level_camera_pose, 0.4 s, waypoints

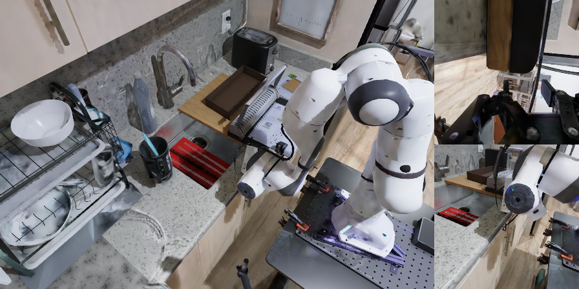R 281 891 713, 54 34 77, 15 -94 31, 50. Camera 1074, 0 77 64, 100 0 0
R570723428554534577515406531050

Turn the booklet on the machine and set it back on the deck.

R571721429551534579518406529050
